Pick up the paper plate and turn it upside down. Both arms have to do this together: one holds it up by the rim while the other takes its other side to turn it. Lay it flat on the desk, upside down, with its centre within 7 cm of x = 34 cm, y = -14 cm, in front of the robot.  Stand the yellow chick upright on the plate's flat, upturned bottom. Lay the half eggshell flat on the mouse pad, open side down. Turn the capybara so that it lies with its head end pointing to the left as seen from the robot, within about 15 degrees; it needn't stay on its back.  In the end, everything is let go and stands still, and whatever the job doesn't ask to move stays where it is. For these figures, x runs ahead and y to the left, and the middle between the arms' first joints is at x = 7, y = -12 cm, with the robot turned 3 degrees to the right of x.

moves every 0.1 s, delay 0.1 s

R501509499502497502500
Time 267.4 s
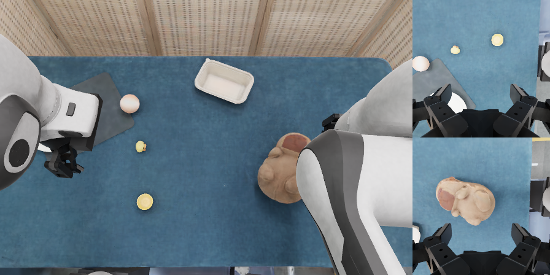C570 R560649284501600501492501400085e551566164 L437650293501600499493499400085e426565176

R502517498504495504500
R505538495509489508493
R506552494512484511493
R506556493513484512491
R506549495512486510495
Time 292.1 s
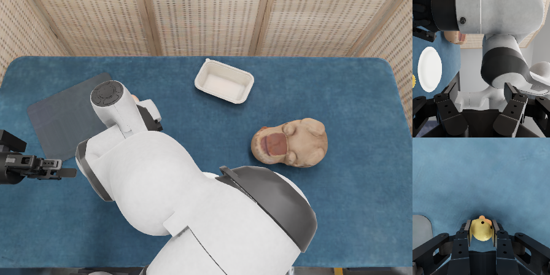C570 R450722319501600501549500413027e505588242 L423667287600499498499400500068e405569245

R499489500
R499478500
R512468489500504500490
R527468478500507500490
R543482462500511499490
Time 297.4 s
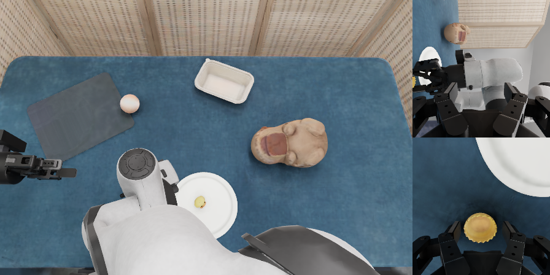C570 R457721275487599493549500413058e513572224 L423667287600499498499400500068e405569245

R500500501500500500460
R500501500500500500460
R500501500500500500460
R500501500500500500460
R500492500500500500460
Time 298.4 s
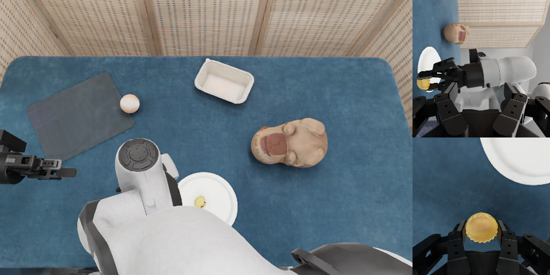C570 R455707276478597491546502411042e523566221 L423667287600499498499400500068e405569245

R490474507493508530490
R492483504496505519490
R490480504495505520490
R487475504493507526490
R487466510493509535490
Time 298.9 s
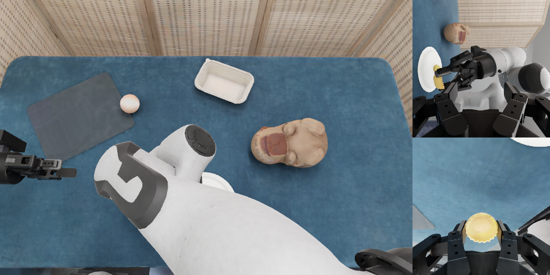C570 R449694278439578486532508406042e532563221 L423667287600499498499400500068e405569245

R492469511493510533490
R488471506492508531490
R486471507492508531490
R489471510493509532490
R492475508494509528490
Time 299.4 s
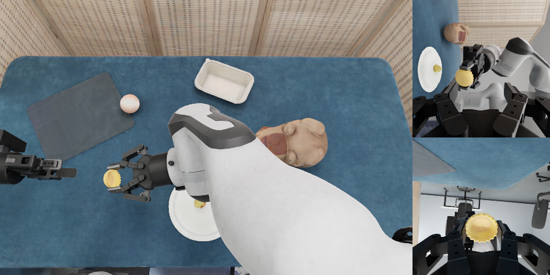C570 R443676284404527493509507401042e535563226 L423667287600499498499400500068e405569245

R491478506494507524490
R492484504496504516490
R496491503498503510490
R499496501499501504490
R499497500
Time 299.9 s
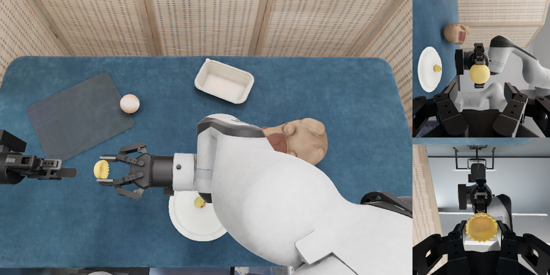C570 R440667287400494502498500400042e531567233 L423667287600499498499400500068e405569245

hold
hold
L510500499500500498500
L520500499500500496500
L534502498500500495500
L539503498500500495500
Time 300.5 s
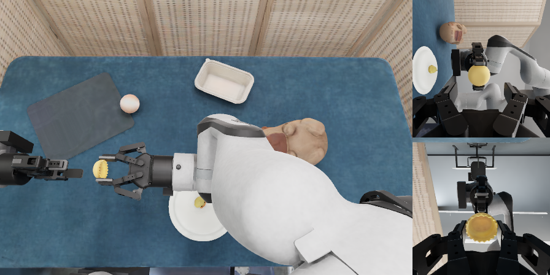C570 R440667287400494502498500400042e531567233 L428667286600495498495400501068e405569246

L533502498501500497494
L524500499501500499494
L513499501500499500494
L509499500
L504501500500500500460
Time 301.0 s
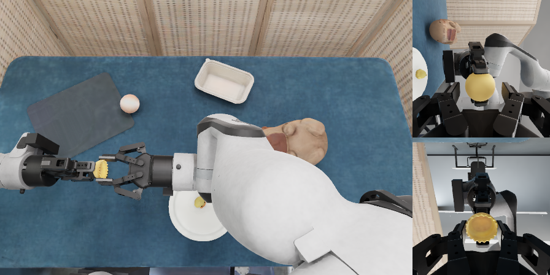C570 R440667287400494502498500400042e531567233 L441667286599490499490400500061e409568246

L501500500500500501460
L500500500500500501460
L501500499500500500460
L501500499500500500460
L501500499500500500460
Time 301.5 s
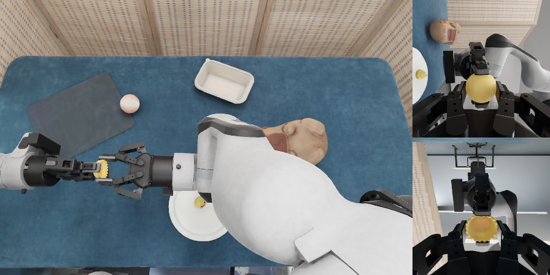C570 R440667287400494502498500400042e531567233 L442667286600490499490400501042e409568246

L501500499500500500460
hold
R501500500500500499514
R501500500500500499513
R518498498500500494530 L498501504501501504490
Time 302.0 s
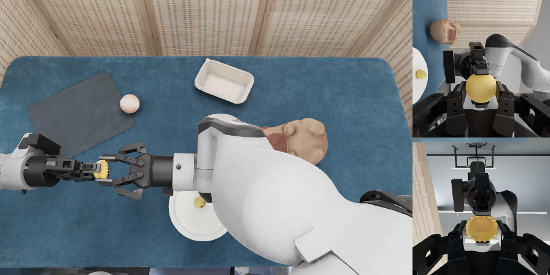C570 R440667287400494501499500400045e532566232 L442667286600490499490400501042e409567245

R534495496500500489523 L494504508502502508490
R550490495500501484521 L486508519505505517490
R553490493500500483512 L482512526507507524490
R552493493499499482510 L478514533508507530490
R552494495499500484505 L478514532508507530490
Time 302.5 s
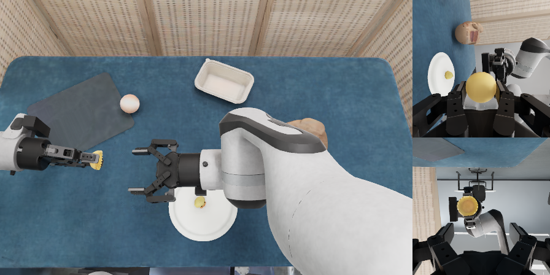C570 R460665285402518502498500400080e548559217 L436672295598520492519402491042e413564241

R553494496500500484500 L476518531508507531490
R553494495500499485500 L476518533507508531490
R553494497499499485500 L476521534507507531490
R553494497499500485500 L475525534508507530490
R553495496499500485500 L474532534508507529490
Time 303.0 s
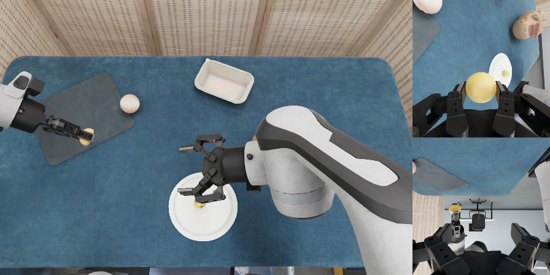C570 R488662285411546502498500400084e565558195 L424681313569572488566431470042e420562236

R552494496500500485500 L474535536507507529490
R553495497499499485500 L473541538507507529490
R552494497499499485500e491506470 L472545539507506529490
R552494497499500485500e487505475 L472546535507505527490
R552494497499500485500 L473545534507506526490
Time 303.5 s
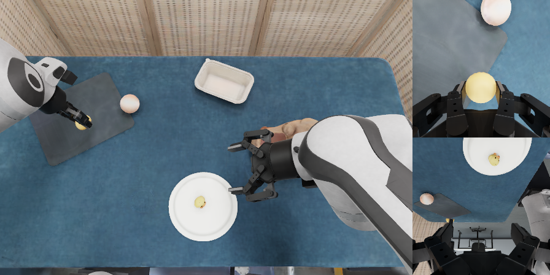C570 R516659285427568502498501400084e568562178 L410702332521598495586479453042e424566247

R546495496499499487500 L483540521504503516490
R541495498499499488500 L491537510501501507490
R527497498499500492500 L494525503
R516498498499500495500 L495515504
R506500497 L499507502
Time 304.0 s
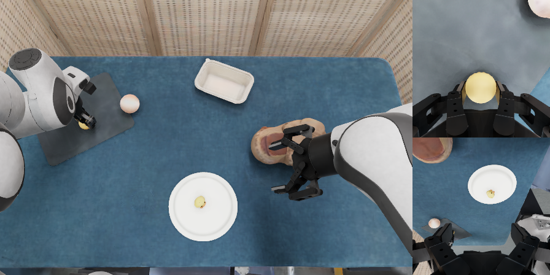C570 R536657284442582501498500400084e563563171 L404720339501600499586499448042e426575262

R502500498 L499505502
L498503501
L499502502
L499501502
L499501502
L498501501
L498501501
hold
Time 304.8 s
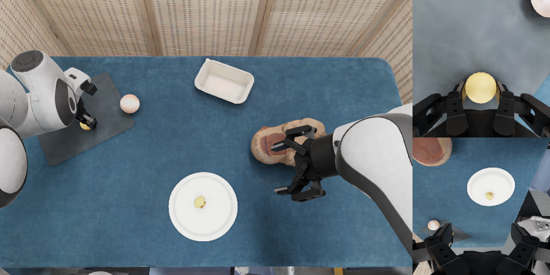C570 R537657284443582501498500400084e563563171 L404722339501600499586499448042e425576263

hold
hold
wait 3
L500500500500500500514
L500500500500500500509
L500485500500500500522
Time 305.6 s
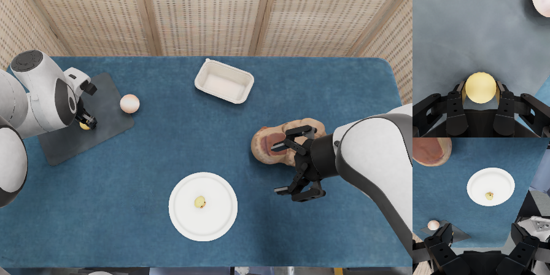C570 R537657284443582501498500400084e563564171 L404722339501600499586499449044e425575262

L500470500500500500516
L498453490500500500515
L495449480499499500506
L492452470499499501513
L491453467500500501508
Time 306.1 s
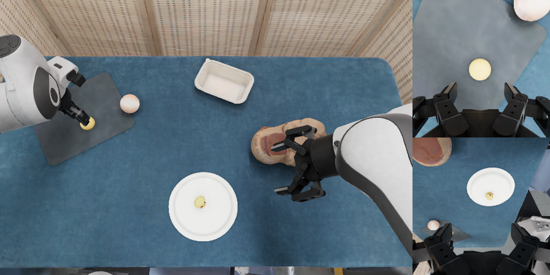C570 R537657284443582501498500400084e563564171 L403703335501600500586499449070e425567248

L493459469500500501512
L493464471499500500506
L495477482499500500506
L497486489
L499496494
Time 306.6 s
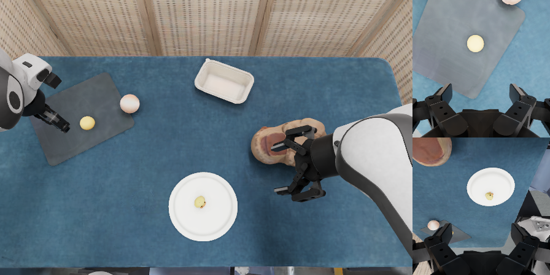C570 R537657284443582501498500400084e563564171 L399685323501600500586499449084e424559227

L500500497
hold
hold
hold
hold
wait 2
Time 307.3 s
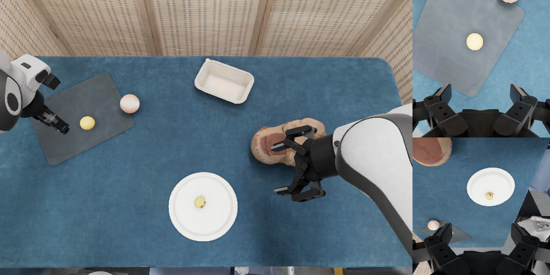C570 R537657284443582501498500400084e563564171 L399684322501600500586499449085e424559225

hold
hold
hold
hold
hold
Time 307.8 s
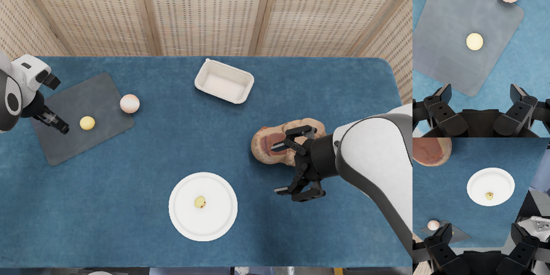C570 R537657284443582501498500400084e563564171 L399684322501600499586499449085e424559225

hold
hold
hold
hold
hold
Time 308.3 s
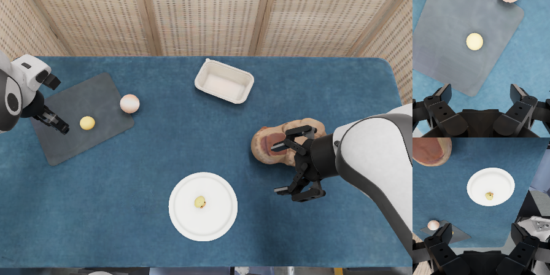C570 R537657284443582501498500400084e563564171 L399684322501600499586499449085e424559225

hold
hold
hold
hold
hold
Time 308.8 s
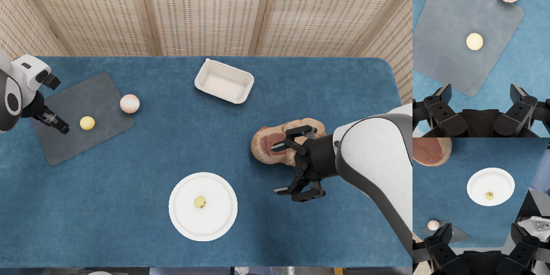C570 R537657284443582501498500400084e563564171 L399684322501600499586499449085e424559225

done
